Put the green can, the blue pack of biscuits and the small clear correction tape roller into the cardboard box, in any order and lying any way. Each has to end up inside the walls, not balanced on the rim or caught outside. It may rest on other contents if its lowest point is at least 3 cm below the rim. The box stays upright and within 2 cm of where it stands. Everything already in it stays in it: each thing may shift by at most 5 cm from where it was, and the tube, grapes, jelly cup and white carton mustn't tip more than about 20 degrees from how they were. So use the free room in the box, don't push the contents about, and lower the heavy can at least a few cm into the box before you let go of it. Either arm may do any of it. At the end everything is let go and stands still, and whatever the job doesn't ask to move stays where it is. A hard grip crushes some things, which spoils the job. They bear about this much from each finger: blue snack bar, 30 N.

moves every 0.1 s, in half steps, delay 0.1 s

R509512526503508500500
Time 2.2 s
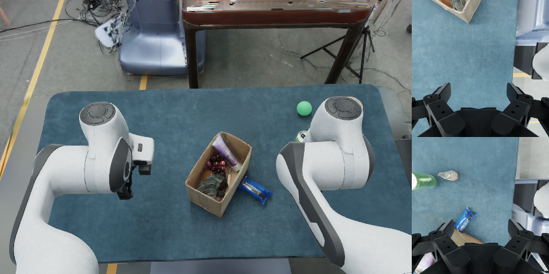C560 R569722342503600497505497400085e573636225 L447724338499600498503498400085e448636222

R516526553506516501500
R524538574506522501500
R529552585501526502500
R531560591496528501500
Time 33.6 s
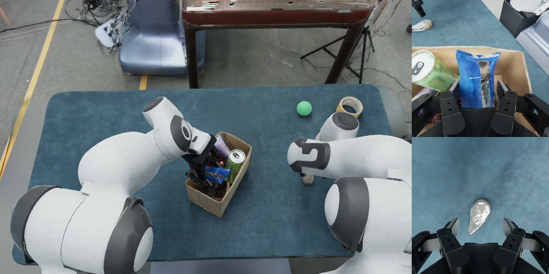C560 R593778371500600500407499462070e577635290 L506758357551582473452501412056e453633283

R505502496 L511530495
R503502498 L511526495
L511526495
L511526495
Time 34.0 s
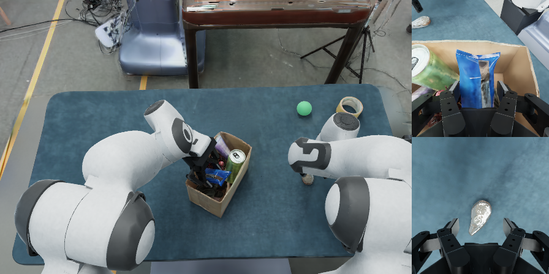C560 R593778371499600500407499463070e577635290 L506762357551582473452501412056e453634285

L510528493
L510526493
L510520493
L511514495
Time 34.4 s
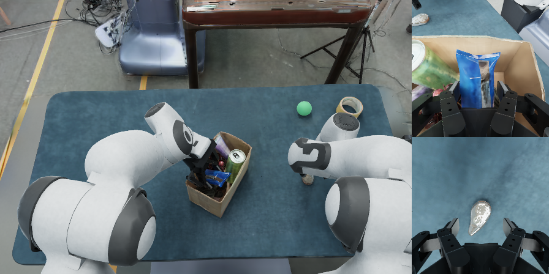C560 R593778371499600500407499463070e577635290 L506765357551582473452501412056e454635287

L511508495
L511506495
L509506496
L508506497
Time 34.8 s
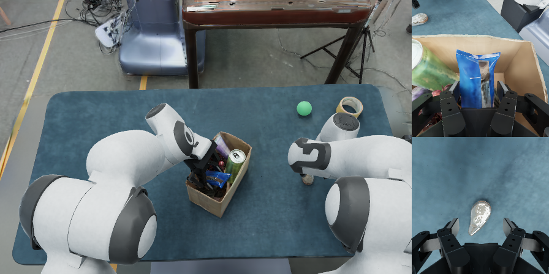C560 R593778371499600500407499463070e577635290 L507765356550582472451501413056e454635288

L502504499
hold
hold
hold
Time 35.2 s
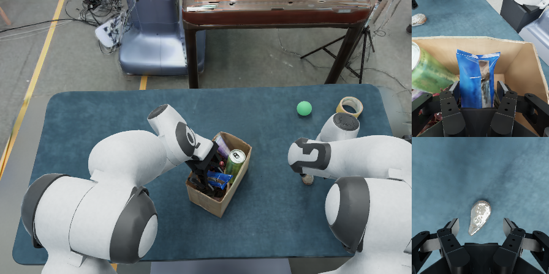C560 R593778371499600500407499462070e577635290 L508766356550582472451500413056e454635288

hold
R503530500500496500500 L498500501500500500509
R504560499500492500500 L498500501500500500509
R504574499500492500500 L498500501500500500508
R504582499
R503578500
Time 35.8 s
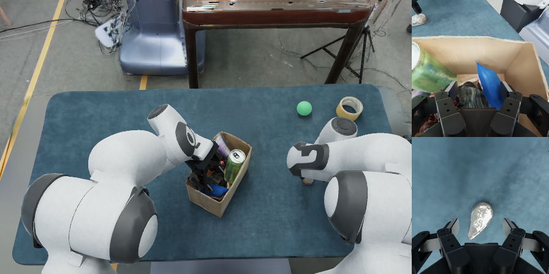C560 R594785371500600501409500459070e578637294 L508766356550582472451501413065e454635288

R501552502
R500526503
R497506507 L500472503
R498494511 L501444504
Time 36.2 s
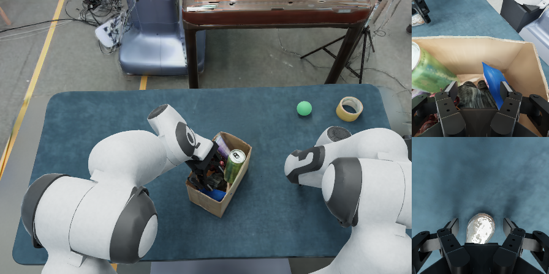C560 R594794369500600500409500459070e579641301 L508766356550582472451501413065e454635288

R499492513501502502460 L499414506
R498492511501502502460 L497390502501500504500
R498492511501502502463 L490382497500498507500
R499492508500500500478 L465394479504498516500
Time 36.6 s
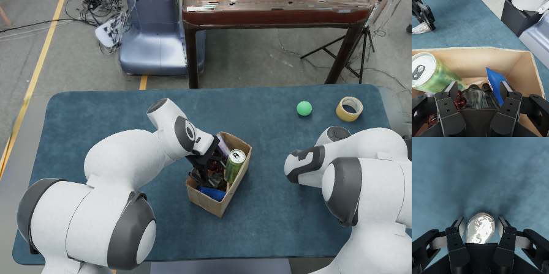C560 R594794369500600500409500459048e580641302 L509758358552581473450503413065e454634284

R499494506500500500487 L439410460508498524500
R498496501498500501487 L424430449509498530500
R499498498498500501487 L409444435511496532500
R498498497 L401454428512496533500
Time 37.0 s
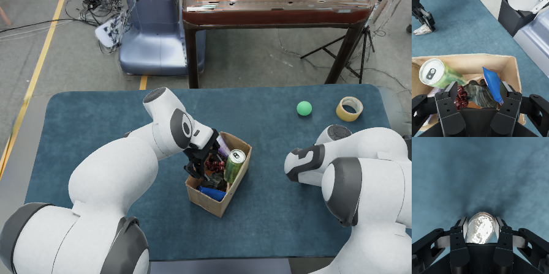C560 R594793371500600501409500459043e580641302 L504747357545586477449503414065e452630272

L400458426512496533500
R500476497 L397462426513494535500
R500454497 L397462426515494534500
R502436499 L400464426515494534500
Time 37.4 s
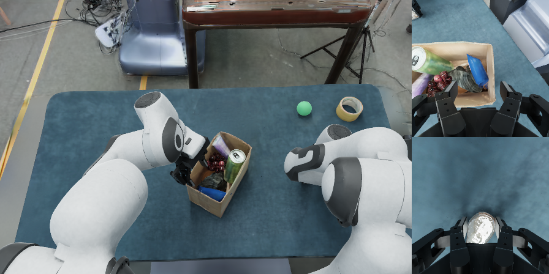C560 R594793370499600500409499459043e579640301 L492742351532593483448502414065e451629257

R496412498502498499490 L401468428515494534500
R493396493502496499490 L401470428515494534500
R489386491502494499490 L401472431516492533500
R489410488502494499490 L424478442511492526500
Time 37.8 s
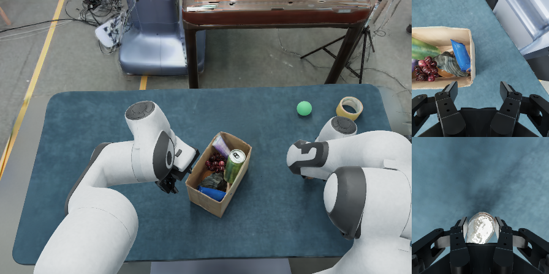C560 R593783372499600499409498459043e578637294 L480738344520597490448502415065e451630241

R474416484503492498490 L422478443513492528500
R460424479502490496490 L418478441514494529500
R450426475500488497490 L412480440513492532500
R454440474500490497490 L425482448513492528500
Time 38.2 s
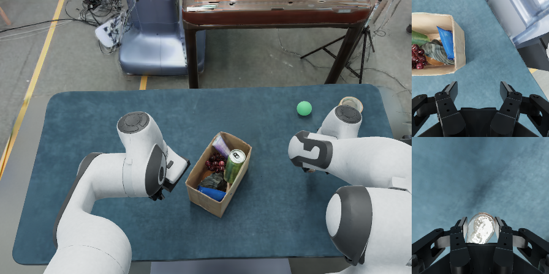C560 R589769372498600499411498455043e576632283 L469736337509599496447502415065e451634228

R459446473502492496490 L445486458511492522500
R463458472502494496490 L463490470507492517500
R463466472502496496490 L474494477504492512500
R467472475 L479498481501492512500
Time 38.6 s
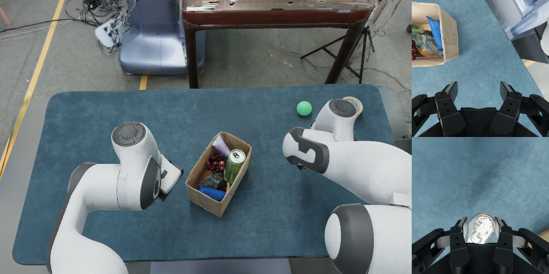C560 R584763371498600499413498451043e574631277 L465734334505600500448503415065e452638220

R471474477502498496490 L478498484501492512500
R476478478 L478498484501492512500
R479480478 L482496486501494509500
R482482478 L489496488502496506500
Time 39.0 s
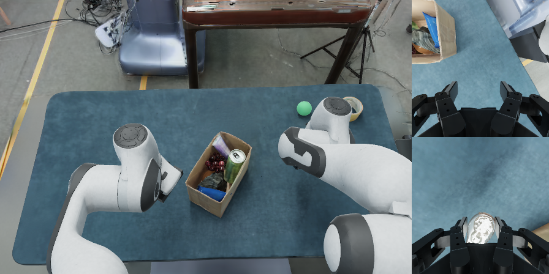C560 R579760371498600499415498448043e573630274 L463734333501600500450501414065e453639218

R482482478500502497490 L494496492
R482482478 L498498497
R485486479
R489488481
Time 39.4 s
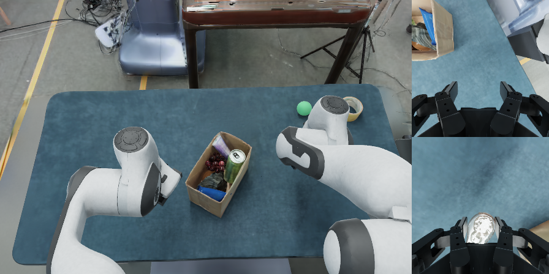C560 R578758370498600499415498447043e572630273 L462734332500600501451501413065e453640216

R493492483
R496494484
R496494484502504496490
R496494484502504496490
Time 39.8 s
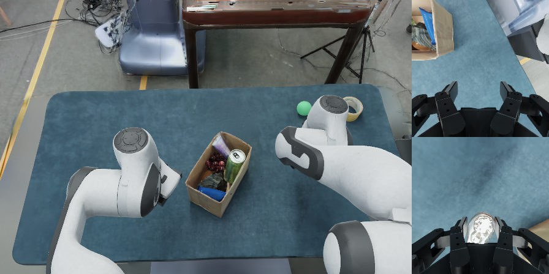C560 R577758370498600499415498447043e572630272 L462734332500600501451501413065e453640215

R496494484
R501496487
R505496494
R509500499
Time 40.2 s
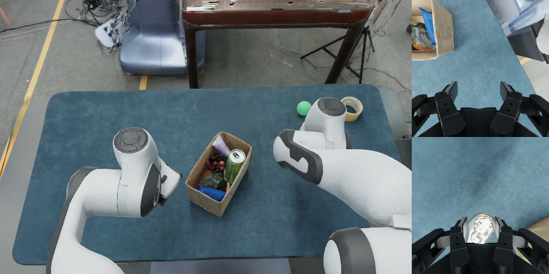C560 R575757368498600499414498448043e572629269 L462734332500600501451501413065e453640215

R510502503
R506504505
R503504508
R500504507
